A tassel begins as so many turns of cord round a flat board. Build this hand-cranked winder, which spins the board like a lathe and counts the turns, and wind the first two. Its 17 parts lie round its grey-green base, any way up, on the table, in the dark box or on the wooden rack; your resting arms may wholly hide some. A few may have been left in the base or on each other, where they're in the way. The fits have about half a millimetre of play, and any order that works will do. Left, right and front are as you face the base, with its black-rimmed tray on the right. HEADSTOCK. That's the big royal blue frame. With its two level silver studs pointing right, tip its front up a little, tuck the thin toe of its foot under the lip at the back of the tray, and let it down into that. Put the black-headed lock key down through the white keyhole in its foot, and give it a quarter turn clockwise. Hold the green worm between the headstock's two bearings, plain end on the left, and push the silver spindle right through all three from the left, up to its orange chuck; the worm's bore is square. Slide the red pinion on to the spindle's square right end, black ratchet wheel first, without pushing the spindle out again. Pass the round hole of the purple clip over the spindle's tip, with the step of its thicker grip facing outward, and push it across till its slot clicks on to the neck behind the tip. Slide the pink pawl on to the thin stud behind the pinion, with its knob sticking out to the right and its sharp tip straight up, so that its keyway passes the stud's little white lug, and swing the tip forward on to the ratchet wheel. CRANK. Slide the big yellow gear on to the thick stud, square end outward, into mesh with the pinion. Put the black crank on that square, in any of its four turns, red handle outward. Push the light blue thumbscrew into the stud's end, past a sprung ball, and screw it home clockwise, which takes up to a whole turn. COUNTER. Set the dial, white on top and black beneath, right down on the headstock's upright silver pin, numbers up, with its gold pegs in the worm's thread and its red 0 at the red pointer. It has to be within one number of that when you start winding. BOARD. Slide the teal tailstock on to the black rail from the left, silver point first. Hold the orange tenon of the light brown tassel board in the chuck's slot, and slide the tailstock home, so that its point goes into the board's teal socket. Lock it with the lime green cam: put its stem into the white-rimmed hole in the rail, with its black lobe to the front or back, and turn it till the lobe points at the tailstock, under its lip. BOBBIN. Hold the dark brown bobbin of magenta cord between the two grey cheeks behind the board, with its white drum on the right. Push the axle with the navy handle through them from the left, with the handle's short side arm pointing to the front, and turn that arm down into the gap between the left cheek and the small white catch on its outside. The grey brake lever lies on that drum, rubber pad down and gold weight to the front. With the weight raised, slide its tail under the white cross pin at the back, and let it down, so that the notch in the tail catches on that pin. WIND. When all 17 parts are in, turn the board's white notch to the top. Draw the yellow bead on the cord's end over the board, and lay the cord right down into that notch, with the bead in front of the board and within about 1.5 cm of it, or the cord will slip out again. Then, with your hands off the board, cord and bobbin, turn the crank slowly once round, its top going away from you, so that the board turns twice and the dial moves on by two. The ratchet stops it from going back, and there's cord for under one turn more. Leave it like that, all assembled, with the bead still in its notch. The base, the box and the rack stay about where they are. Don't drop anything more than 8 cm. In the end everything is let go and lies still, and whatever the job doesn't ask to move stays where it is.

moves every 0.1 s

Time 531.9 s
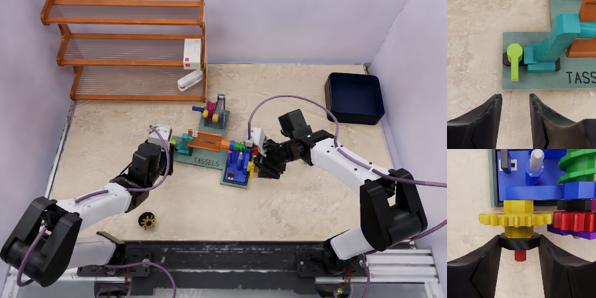C561 R531725353435575512521502598039 L461726367519551584598499479032

hold
hold
hold
R500500500501500500524
R500500500501500500524
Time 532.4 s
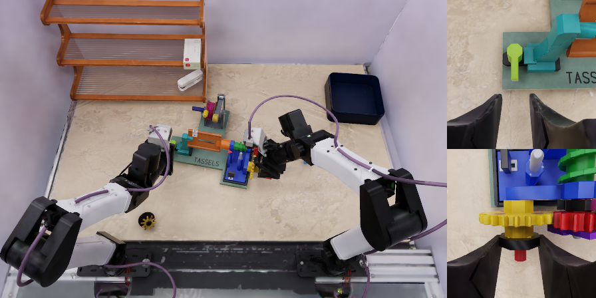C561 R531725353435575512521502598050 L461726367519551584598499479032

R500500500501500500523
R502502497
R503503495
R503503495
R503503495
R509499492497500497500
R515496489495500496500
